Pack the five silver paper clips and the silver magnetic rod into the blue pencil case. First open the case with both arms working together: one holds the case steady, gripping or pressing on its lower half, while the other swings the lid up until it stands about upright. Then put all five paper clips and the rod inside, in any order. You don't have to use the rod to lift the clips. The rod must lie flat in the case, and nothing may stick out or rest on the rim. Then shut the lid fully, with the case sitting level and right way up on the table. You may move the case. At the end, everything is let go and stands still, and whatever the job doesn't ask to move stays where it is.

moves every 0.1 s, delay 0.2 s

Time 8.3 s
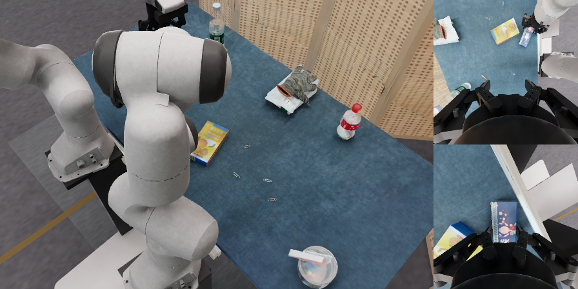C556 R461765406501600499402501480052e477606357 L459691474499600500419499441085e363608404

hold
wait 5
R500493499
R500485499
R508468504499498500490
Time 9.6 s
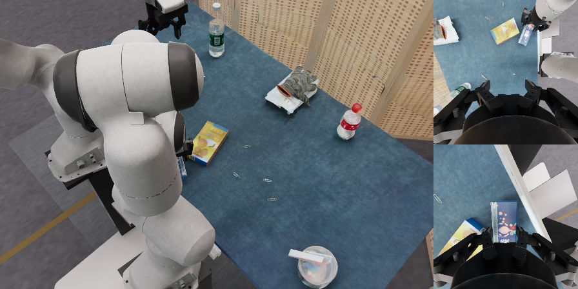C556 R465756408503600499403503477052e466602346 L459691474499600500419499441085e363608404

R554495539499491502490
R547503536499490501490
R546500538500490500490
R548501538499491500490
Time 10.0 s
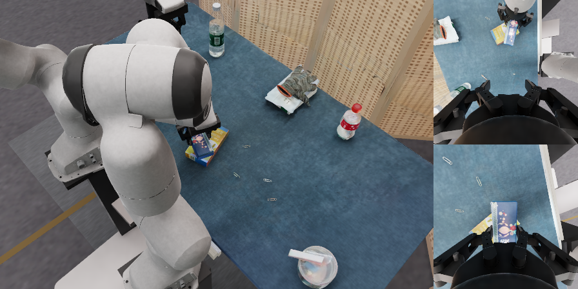C556 R488748426500600500408500460052e474603348 L459691474499600500419499441085e363608404

R548506537499491500490
R547510537499490500490
R547510537500490500490
R544517535500491500490
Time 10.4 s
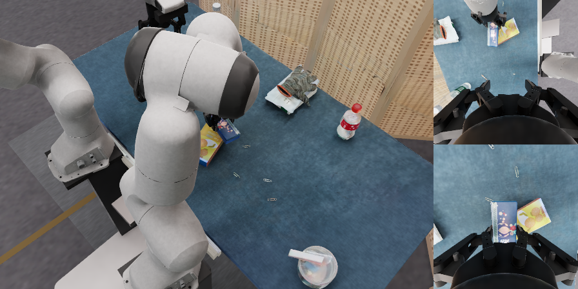C556 R506749439501600499414500449052e491608356 L459691474499600500419499441085e363608404

R542523532499491500490
R524528519499494500490
R511528510500497500490
R501520502
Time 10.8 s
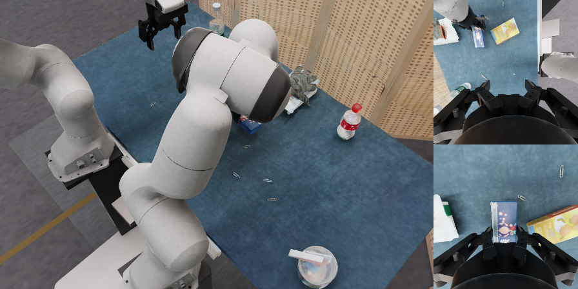C556 R524757452500600499421500439052e505619365 L459691474499600500419499441085e363608404

R501514501
R502507501
R501504501
R500503501500500500520
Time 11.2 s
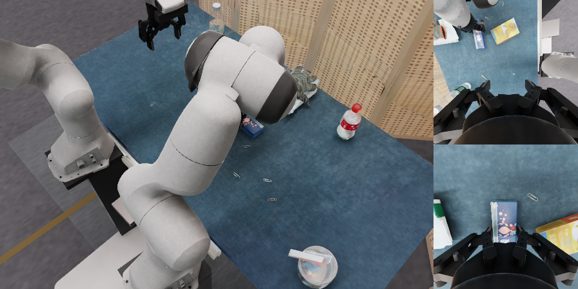C556 R525765454500600499422500437052e510624369 L459691474499600500419499441085e363608404

R500503501500500500520
R500503501500500500520
R501502501500500500514
R501501501500500500506
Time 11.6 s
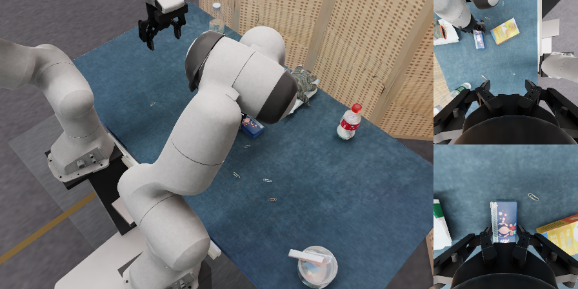C556 R525765454500600499422500437066e510625370 L459691474499600500419499441085e363608404

hold
hold
hold
hold
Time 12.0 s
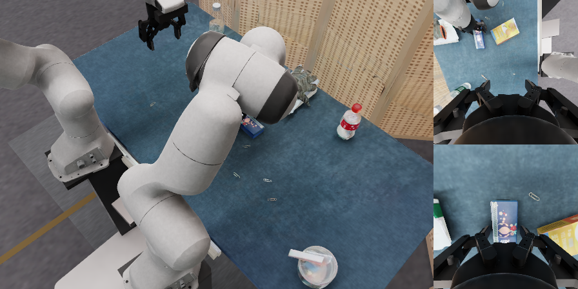C556 R525766454500600499422500437072e510625370 L459691474499600500419499441085e364608404

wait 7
R500493500 L504505500499500499500
R500486500 L509511500
R500478499499492501490 L520524501496499497500
R499475497498484502490 L528532500495499496500
R498477494498476503476 L535539501493499494493
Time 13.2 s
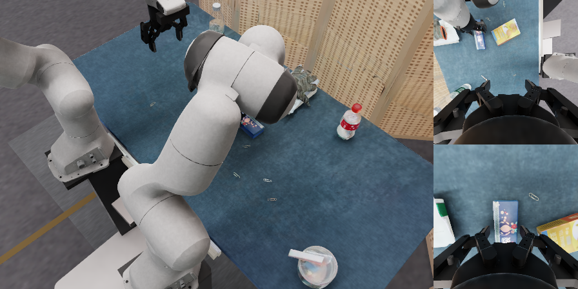C556 R526761454501600499426500433070e509623368 L463696474501600498420499440085e368606408

R498480492499469504483 L538541501493499494493
R497484488499468505468 L540543502493499494493
R498486484499468505476 L542544502493499494500
R498490482499468505467 L542543501492498493495
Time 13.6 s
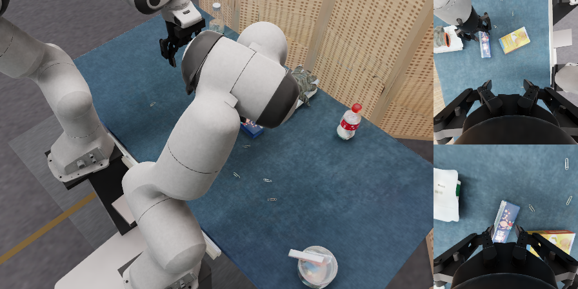C556 R526753452498600496455496411047e509620363 L475711474508599489421499439077e380602418

R497493481500468505476 L541543502492498493500
R497498480500468506475 L540543502492499493495
R497500479500468506483 L540544502493499494500
R497505482501469506492 L536544502493499494500
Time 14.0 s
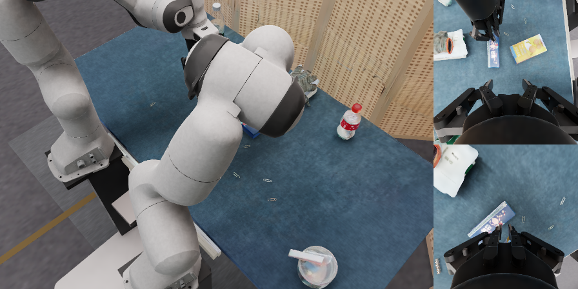C556 R525750445494600493504493400012e511618357 L492730475517596479422500437072e403601433

R498509486502470506500 L532543502493499494500
R498512490501475505500 L524536501494499494500
R500510494501480504500e509506500 L518530501496499496500
R499505499501487503499 L510520500497499497500
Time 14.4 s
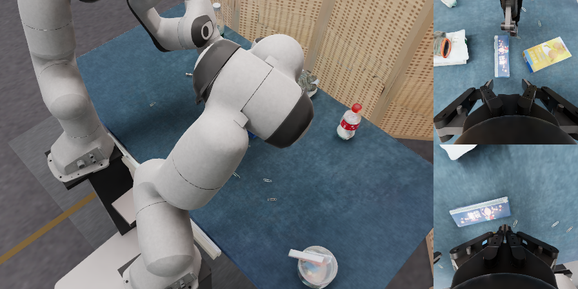C556 R525753438489599490549497413001e514618353 L505749475524592469423499436070e424608443

R499503500500493502499 L506513500498500498500
R499502500500497501499 L502505500
hold
L502499499
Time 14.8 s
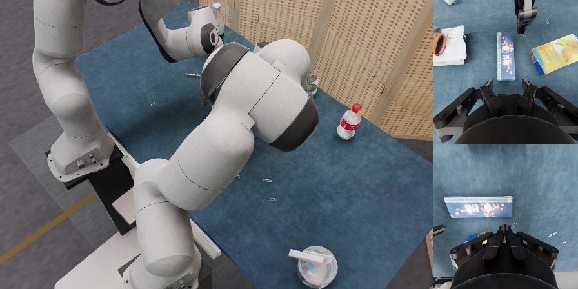C556 R525755437487599489563500423001e517620353 L509757475528590466423499436070e432613448

hold
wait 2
R500505500 L500506500500500500495
R501510501 L500512501500499500495
R501514502 L501517501500499500495
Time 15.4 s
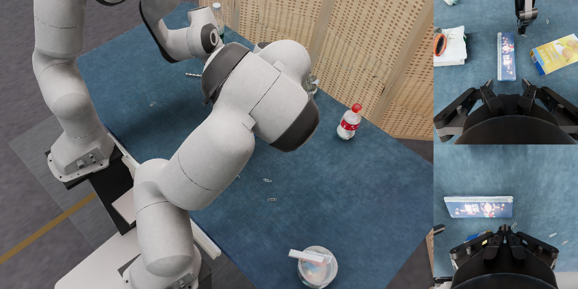C556 R525756437487599489564500423001e517621354 L509757475528590466423499436069e433614448

R501514502 L501517501
R501511502 L501512501
R501510502 L501509501
R500506502 L501504500
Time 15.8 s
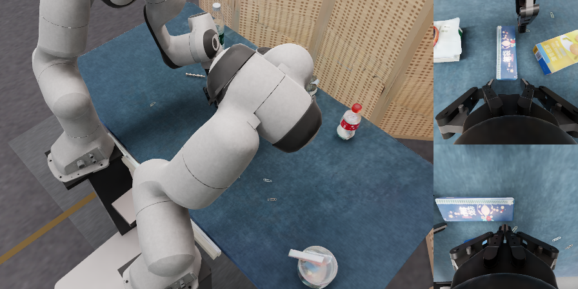C556 R525761438487599489564500423001e519623355 L509763475528590466424499435063e436617450

R501503501 L501502500
hold
hold
hold
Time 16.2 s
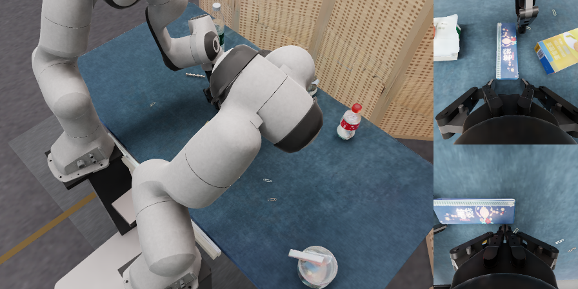C556 R525763438487599489564500423001e520625356 L509765475528590466424499435063e437618451

hold
R501500501 L500500500500500499479
R502500502 L500500500500500500479
L500500500500500500482
L500501500500500500490
L500501500500500500491
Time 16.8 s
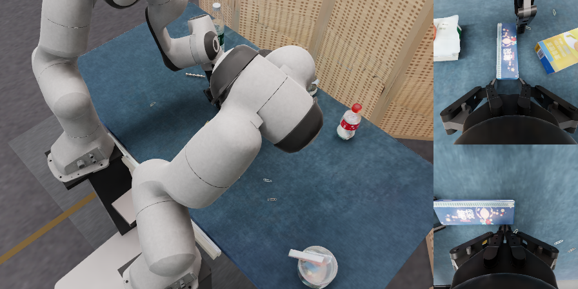C556 R526763438487599489563500423001e521625356 L509765476529590466424499435052e437618451

L500501500500500500491
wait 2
R501501501500499500499
R503501502
R503500503
R504499504
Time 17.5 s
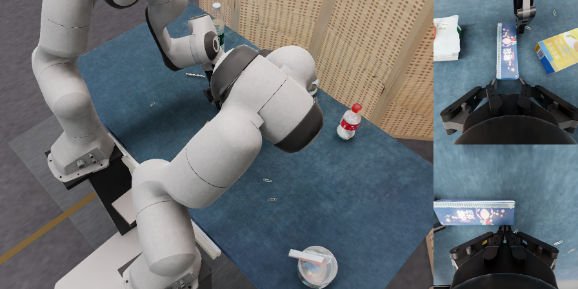C556 R526763438487599489564500423001e521625357 L509765476529590466424499435052e437618451

R504496503
R504492504
R504488503
R504485504 L498500499
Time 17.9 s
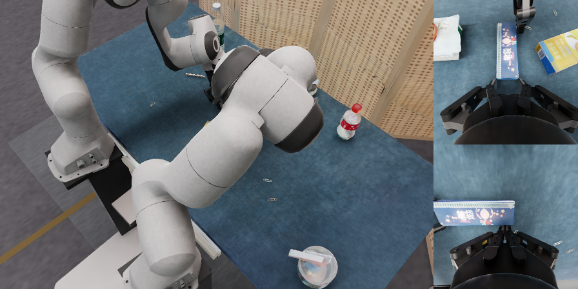C556 R526763439487598488564499423001e521625357 L509765476529590466425499434052e437618451

R505483505 L498500499
R506483506 L498500499
R509483508 L498500499
R511484510 L498500499
